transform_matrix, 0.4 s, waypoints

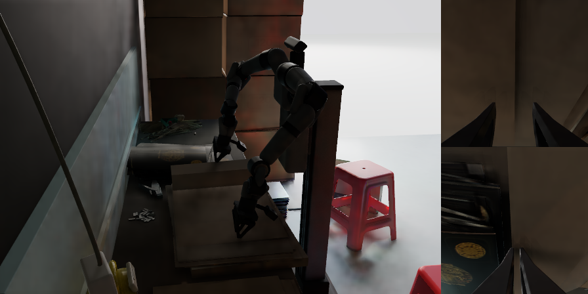R 307 -78 123, 27 -18 -95, -5 98 -20, 6. L 287 487 82, 26 1 -97, -5 100 0, 35. Camera 485 1799 872, -10 -93 -34, -99 10 0
right matrix: -0.962 -0.046 0.271 0.307 -0.097 0.979 -0.177 -0.078 -0.257 -0.197 -0.946 0.123; gripper: 0.006
left matrix: -0.965 -0.047 0.258 0.287 -0.045 0.999 0.013 0.487 -0.258 0.001 -0.966 0.082; gripper: 0.035

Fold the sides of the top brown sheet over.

right matrix: -0.961 -0.045 0.273 0.308 -0.096 0.980 -0.176 -0.078 -0.259 -0.196 -0.946 0.123; gripper: 0.000
left matrix: -0.966 -0.040 0.257 0.287 -0.038 0.999 0.011 0.484 -0.257 0.001 -0.966 0.075; gripper: 0.026
